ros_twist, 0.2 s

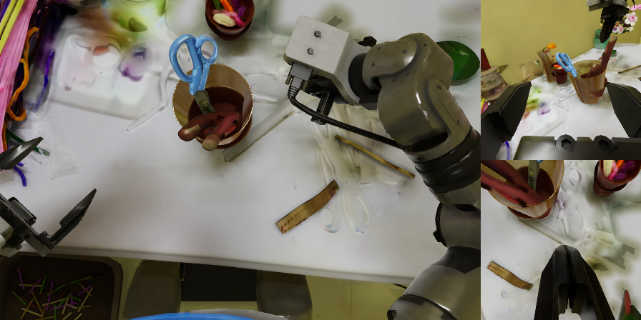R 313 -120 171, 17 43 -89, 92 -38 -1, 0. L 202 174 201, 71 -71 -4, -70 -69 -19, 80. Camera 147 -2 704, 13 -6 -99, -1 -100 6

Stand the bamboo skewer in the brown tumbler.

right_twist: {linear: {x: -0.005, y: -0.018, z: -0.020}, angular: {x: -0.10, y: -0.02, z: -0.03}}
right_gripper: {position: 0.013}
left_twist: {linear: {x: 0.000, y: 0.000, z: 0.000}, angular: {x: 0.00, y: 0.00, z: 0.00}}
left_gripper: {position: 0.080}
